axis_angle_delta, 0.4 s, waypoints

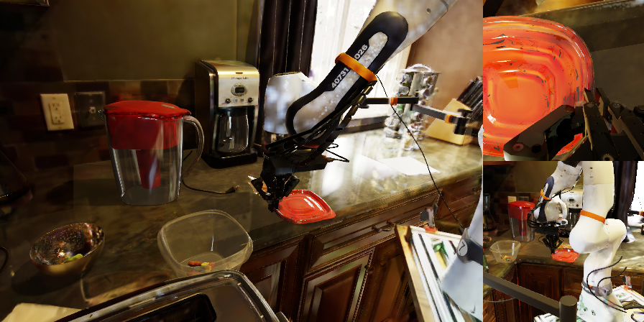R 466 -42 17, 0 -1 -100, 78 62 -1, 9. Camera 345 594 409, 30 -88 -38, -94 -34 4

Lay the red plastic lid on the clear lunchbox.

position: 1.3 1.7 6.7; rotation: 0.46 -0.02 0.89 0.7; gripper: 0.0
